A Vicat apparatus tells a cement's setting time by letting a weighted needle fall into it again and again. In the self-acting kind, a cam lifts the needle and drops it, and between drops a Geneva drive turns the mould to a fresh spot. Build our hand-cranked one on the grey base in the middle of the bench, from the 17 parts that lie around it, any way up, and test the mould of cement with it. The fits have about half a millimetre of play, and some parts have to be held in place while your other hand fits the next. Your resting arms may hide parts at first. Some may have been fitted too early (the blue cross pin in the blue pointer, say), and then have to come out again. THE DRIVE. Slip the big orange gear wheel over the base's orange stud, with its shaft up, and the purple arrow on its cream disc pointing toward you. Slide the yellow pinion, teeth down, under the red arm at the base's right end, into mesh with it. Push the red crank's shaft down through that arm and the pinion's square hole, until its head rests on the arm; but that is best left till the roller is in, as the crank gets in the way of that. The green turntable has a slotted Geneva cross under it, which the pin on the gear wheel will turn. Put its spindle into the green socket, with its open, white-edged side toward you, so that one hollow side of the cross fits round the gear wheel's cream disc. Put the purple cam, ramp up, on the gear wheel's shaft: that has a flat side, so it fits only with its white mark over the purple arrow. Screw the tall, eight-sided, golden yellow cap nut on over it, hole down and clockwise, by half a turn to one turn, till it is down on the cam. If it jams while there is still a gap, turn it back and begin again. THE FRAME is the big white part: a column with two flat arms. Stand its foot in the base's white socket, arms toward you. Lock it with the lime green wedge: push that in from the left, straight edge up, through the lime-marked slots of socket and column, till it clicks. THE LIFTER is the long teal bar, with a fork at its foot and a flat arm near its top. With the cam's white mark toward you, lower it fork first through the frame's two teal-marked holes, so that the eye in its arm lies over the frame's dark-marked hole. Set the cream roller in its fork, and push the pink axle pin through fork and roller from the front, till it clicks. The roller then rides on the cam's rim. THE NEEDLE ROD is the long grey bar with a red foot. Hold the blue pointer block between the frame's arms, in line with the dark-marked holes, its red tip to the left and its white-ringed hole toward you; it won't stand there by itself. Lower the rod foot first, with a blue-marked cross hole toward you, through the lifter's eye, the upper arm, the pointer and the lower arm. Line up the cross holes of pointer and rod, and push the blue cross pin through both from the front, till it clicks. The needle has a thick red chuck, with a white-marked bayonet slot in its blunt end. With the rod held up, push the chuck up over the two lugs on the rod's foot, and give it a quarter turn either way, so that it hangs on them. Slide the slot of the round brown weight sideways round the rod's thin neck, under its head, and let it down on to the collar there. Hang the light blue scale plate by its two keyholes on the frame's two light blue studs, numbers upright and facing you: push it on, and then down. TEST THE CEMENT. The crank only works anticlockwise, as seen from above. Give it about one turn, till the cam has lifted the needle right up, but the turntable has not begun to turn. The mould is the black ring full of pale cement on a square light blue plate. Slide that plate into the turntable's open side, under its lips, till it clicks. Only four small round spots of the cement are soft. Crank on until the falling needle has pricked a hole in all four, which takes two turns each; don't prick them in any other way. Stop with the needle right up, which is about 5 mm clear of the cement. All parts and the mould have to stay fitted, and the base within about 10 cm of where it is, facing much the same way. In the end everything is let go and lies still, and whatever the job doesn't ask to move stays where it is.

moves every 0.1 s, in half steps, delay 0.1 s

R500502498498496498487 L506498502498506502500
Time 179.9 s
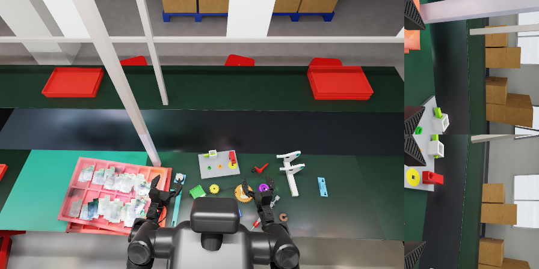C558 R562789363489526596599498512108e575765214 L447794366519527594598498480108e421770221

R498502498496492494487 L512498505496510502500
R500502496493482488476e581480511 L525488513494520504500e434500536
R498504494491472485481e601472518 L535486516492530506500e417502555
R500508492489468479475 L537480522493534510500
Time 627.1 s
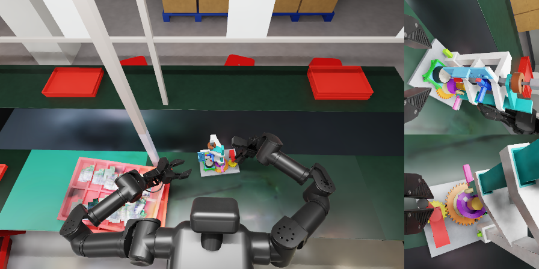C558 R542804390466594504515501599016e610731317 L471789375566553553562501422062e371740279

R513502523
R507502522
R503502524
R501502524
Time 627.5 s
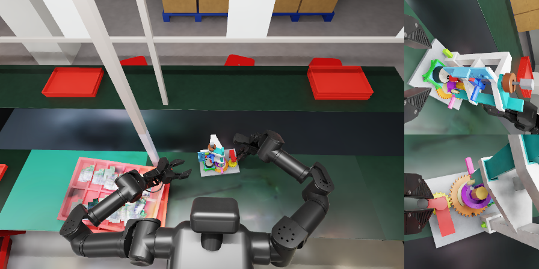C558 R545804395466594505516500599016e609731319 L471789375566553553562501422062e371740279

R495502522
R493502522
R489502519
R487502517
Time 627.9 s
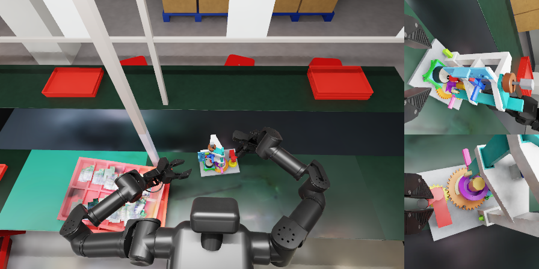C558 R544804400466594505516500599016e606731321 L471789375566553553562501422062e371740279

R485502515
R481502513
R479502509
R478502505
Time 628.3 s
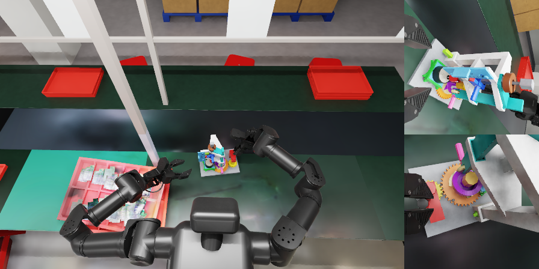C558 R540804403466594505516500599016e602731324 L471789375566553553562501422062e371740279

R478502501
R476502497
R476502493
R471502490
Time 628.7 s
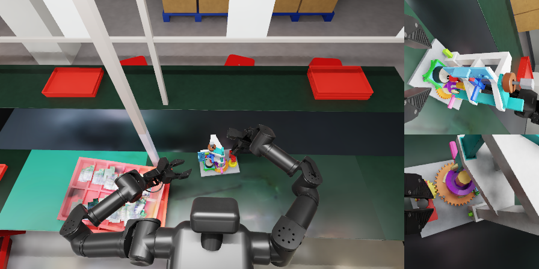C558 R537804403467594506517500599016e600731326 L471789375566553553562501422062e371740279

R473502484
R471502478
R474502473
R478502469
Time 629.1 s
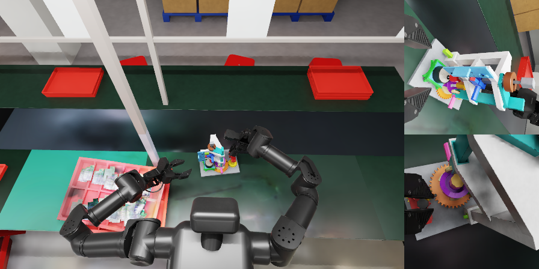C558 R534804401468594507517499599016e600732326 L471789375566553553562501422062e371740279

R486502467
R492502468
R500502470
R504502474
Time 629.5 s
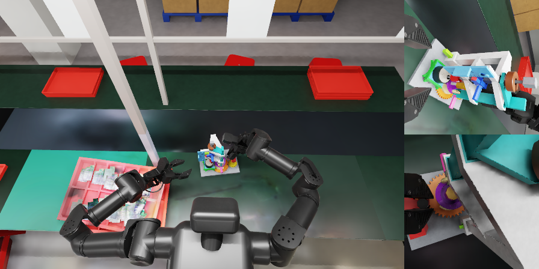C558 R531804396467594506516499599016e601732324 L471789375566553553562501422062e371740279

R509500475
R513500475e519490489
R517502479
R521500481
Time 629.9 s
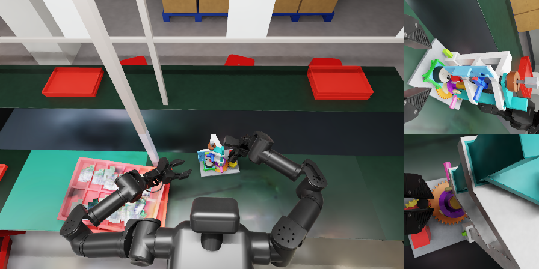C558 R532804392466594506516499599016e604732322 L471789375566553553562501422062e371740279

R523500487
R523500489
R526500494
R528500496
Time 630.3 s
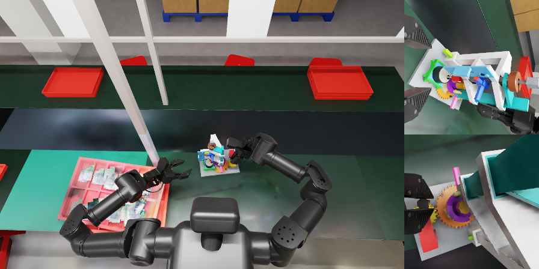C558 R536804389467594506515500599016e608731320 L471789375566553553562501422062e371740279

R528500500
R526500504
R527500510
R529500514
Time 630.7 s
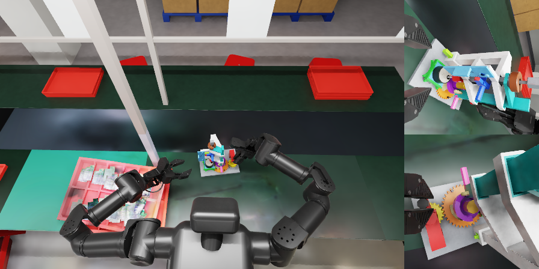C558 R540804389466594505515500599016e610730318 L471789375566553553562501422062e371740279

R527500520
R525500525
R524502529
R520502533
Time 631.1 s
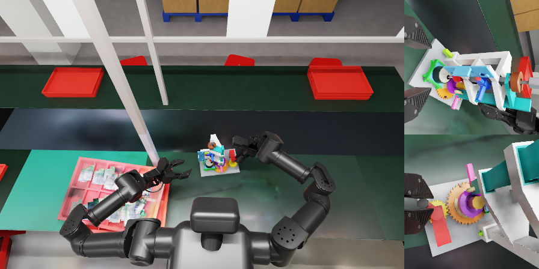C558 R543804391466594503514502599016e610730318 L471789375566553553562501422062e371740279

R508500528
R504500526
R498500526
R495500524
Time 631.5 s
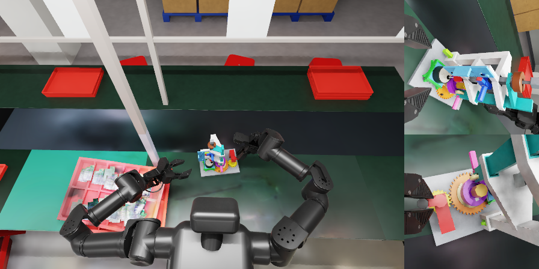C558 R545804397466594505516500599016e608730320 L471789375566553553562501422062e371740279

R495500514
R495500510
R491500513
R489500513
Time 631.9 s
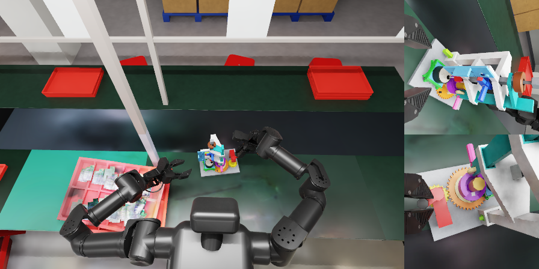C558 R544804399466594505516500599016e606730321 L471789375566553553562501422062e371740279

R492500508
R494500506
R492500506
R492500504
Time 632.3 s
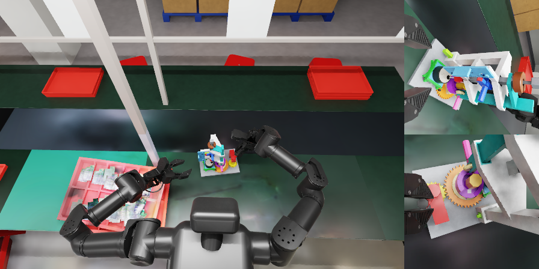C558 R543804401466594505516500599016e604730323 L471789375566553553562501422062e371740279

R496500502
hold
hold
R496500502
R492500504
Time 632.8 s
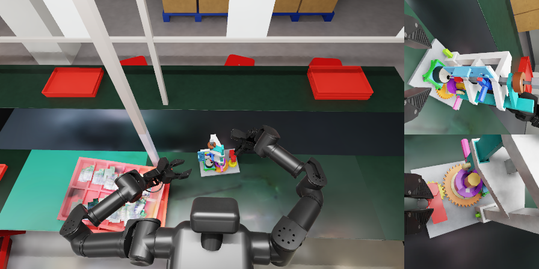C558 R542804402467594505516500599016e604730323 L471789375566553553562501422062e371740279

R486500505
R480500507
R476500503
R476500501
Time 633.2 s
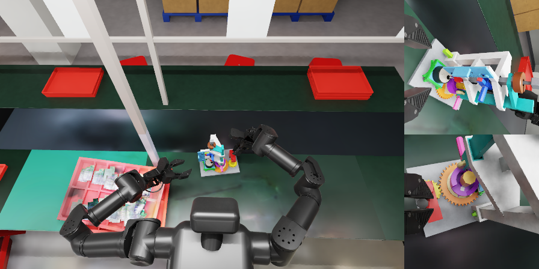C558 R539804403467594505516500599016e602730325 L471789375566553553562501422062e371740279

R476500495
R473500492
R473500488
R475502483
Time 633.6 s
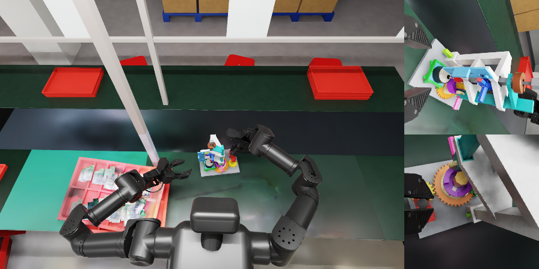C558 R536804402467594506516499599016e600730326 L471789375566553553562501422062e371740279

R477502479
R478500475
R484500471
R490500473
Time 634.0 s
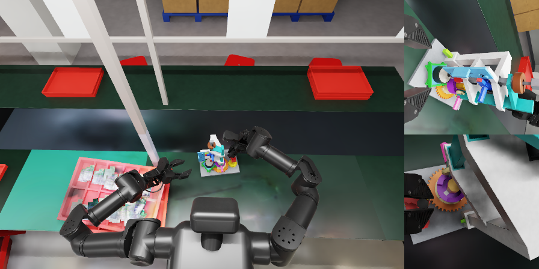C558 R532804399467594506516499599016e600731326 L471789375566553553562501422062e371740279

R496500474
R500500474
R506500474
R511500475
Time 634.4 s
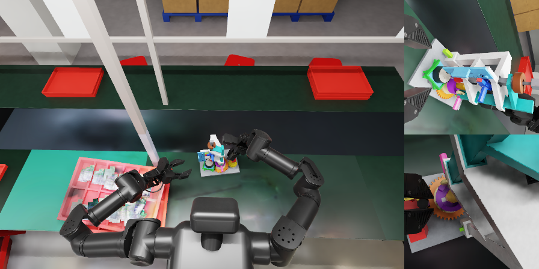C558 R531804395467594506515499599016e602732324 L471789375566553553562501422062e371740279

R515500477
R517500479
R519500483
R521500487
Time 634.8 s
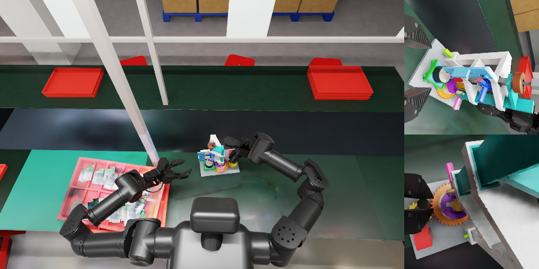C558 R533804390467594506515499599016e606732321 L471789375566553553562501422062e371740279

R523500491
R526500492
R528500496
R528500500
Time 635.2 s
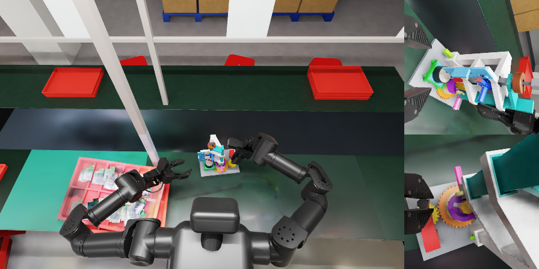C558 R537804389467594505515500599016e609731319 L471789375566553553562501422062e371740279

R526500506
R527500508
R527500514
R527500518
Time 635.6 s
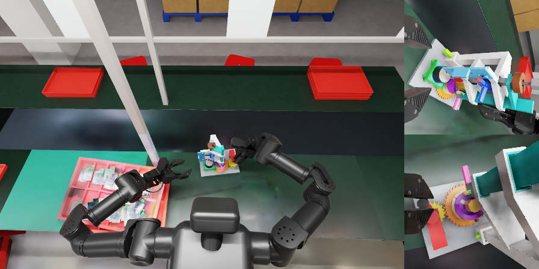C558 R541804389466594505515500599016e610730318 L471789375566553553562501422062e371740279

R523500523
R520500525
R511500523
R505500524
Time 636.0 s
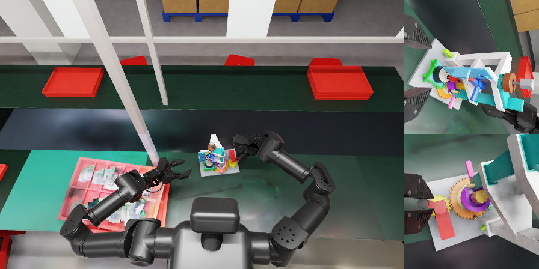C558 R545804394466594505515500599016e610730318 L471789375566553553562501422062e371740279

R501500524
R497500522e487490515
R495500522e485490517
R491500521
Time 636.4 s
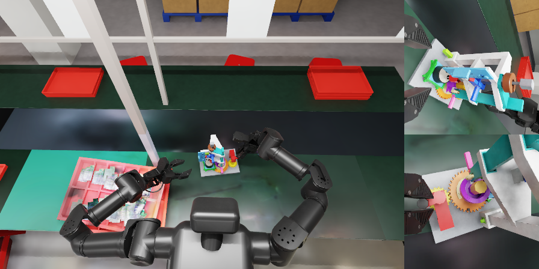C558 R545804398466594505516500599016e607729321 L471789375566553553562501422062e371740279

R487500519
R485500517
R483500513
R481500509
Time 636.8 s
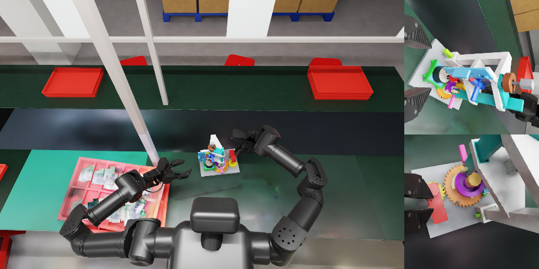C558 R542804402467594505516500599016e604729324 L471789375566553553562501422062e371740279

R480500505
R478500503
R476500499
R476500495
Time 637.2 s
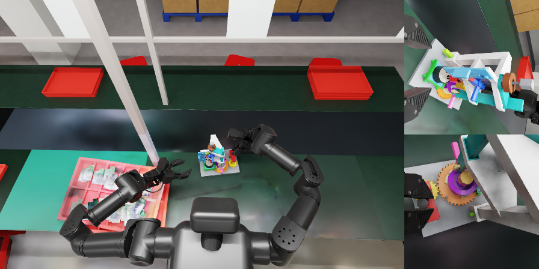C558 R539804403467594505516500599016e601729326 L471789375566553553562501422062e371740279

R475500491
R473500488
R473500482
R473500476
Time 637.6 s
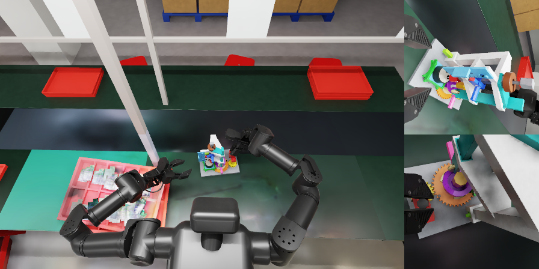C558 R535804402468594507517499599016e600729326 L471789375566553553562501422062e371740279

R474500471
R480502469
R490500471
R496500470
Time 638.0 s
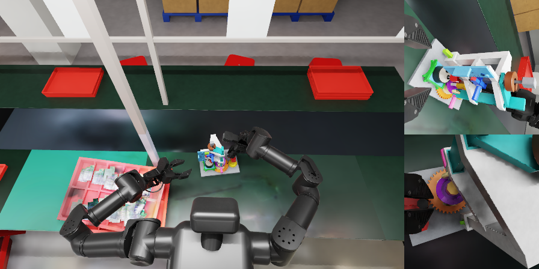C558 R532804398467594506516499599016e601730326 L471789375566553553562501422062e371740279

R502500470
R506500472
R511500475
R513500477
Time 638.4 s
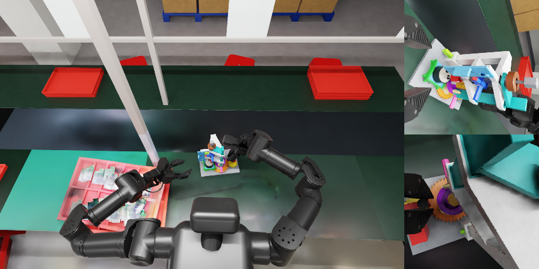C558 R532804393467594506515499599016e603730324 L471789375566553553562501422062e371740279

R517500481
R521500483
R523500487
R525500488
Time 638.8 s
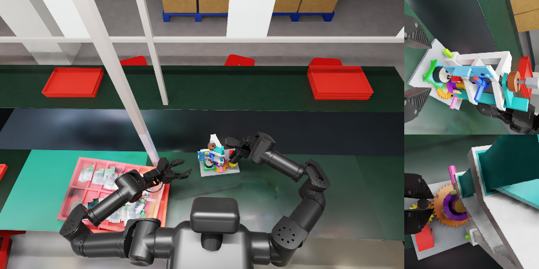C558 R534804390467594506515499599016e607730321 L471789375566553553562501422062e371740279

R528500494
R528500498
R528500502
R530500506
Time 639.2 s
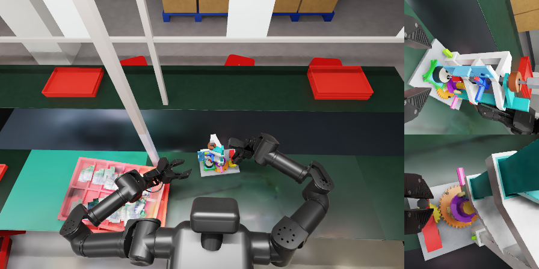C558 R538804389466594505515500599016e609730319 L471789375566553553562501422062e371740279

R531500510
R531500516e506486498
R527500520e502486502
R530500526
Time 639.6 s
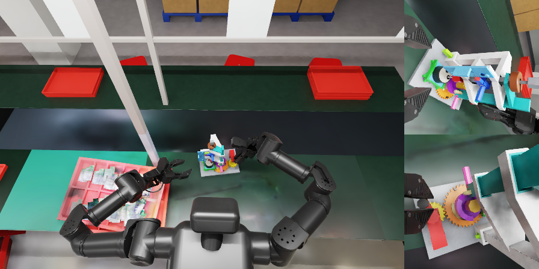C558 R541804389465594504514501599016e611729318 L471789375566553553562501422062e371740279

R528500532502504498490
R522500535
R510500531
R502500526
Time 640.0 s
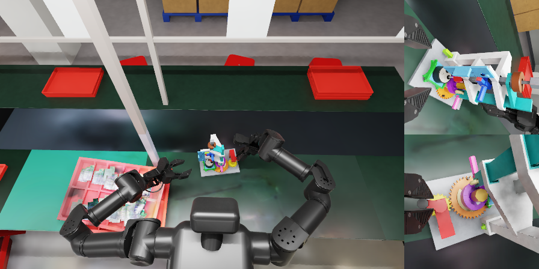C558 R545804395466594504515501599016e610727319 L471789375566553553562501422062e371740279

R497500524
R493500520
R495500514
R493500510
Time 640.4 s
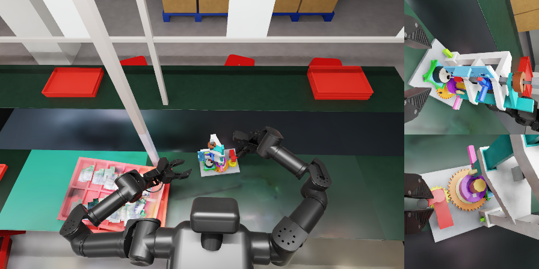C558 R545804399466594505515500599016e607728322 L471789375566553553562501422062e371740279

R491500511
R489500511
R492500504
R492500504
